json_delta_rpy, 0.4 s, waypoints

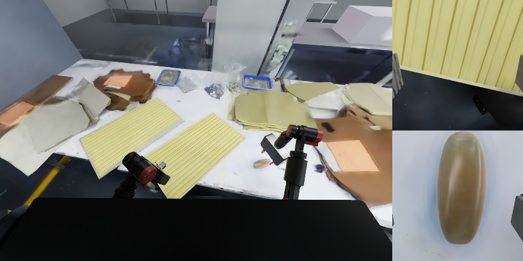R 416 -412 95, 6 -15 -99, -94 -34 0, 69. L 305 181 118, 13 -9 -99, -57 -82 0, 68. Base. Camera 109 2 786, 59 0 -81, 1 -100 0

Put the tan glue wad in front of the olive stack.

{"right": {"position": {"x": -3.0, "y": -4.2, "z": 0.4}, "rotation": {"roll": -0.4, "pitch": 0.0, "yaw": -0.7}}, "left": {"position": {"x": -0.1, "y": 2.7, "z": 0.1}, "rotation": {"roll": -0.1, "pitch": -0.4, "yaw": 0.8}, "grip": 0.97}, "base": {"forward": 0.1, "left": 0.1, "turn_left": 0.0}}
